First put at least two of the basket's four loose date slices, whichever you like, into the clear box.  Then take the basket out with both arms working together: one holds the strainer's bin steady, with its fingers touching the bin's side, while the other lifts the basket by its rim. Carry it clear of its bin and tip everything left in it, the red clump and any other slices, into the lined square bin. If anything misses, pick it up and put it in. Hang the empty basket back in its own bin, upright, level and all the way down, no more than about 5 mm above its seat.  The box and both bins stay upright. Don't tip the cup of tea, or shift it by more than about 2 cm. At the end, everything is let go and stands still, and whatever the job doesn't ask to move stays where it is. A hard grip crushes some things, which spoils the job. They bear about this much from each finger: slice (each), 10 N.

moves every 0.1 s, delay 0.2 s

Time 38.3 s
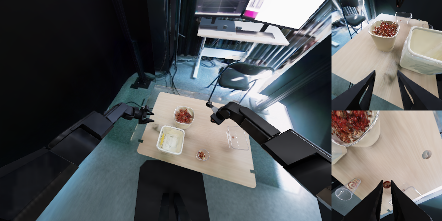C560 R579658318491599513580499559017e619587245 L479661327582557507510499400050e417587271

R525507488499507499500
R528510487500509500500
R536515479498510500500
R529511484497507499500
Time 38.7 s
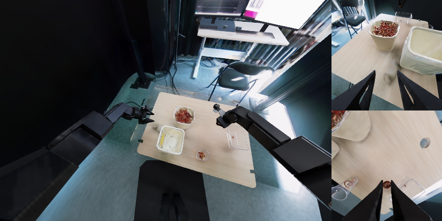C560 R587660314493599514585499552017e622585240 L479661327582557507510499400050e417587271

R529512486498508498500
R530514486499510500500
R538519478497511500500
R532515483497508498500
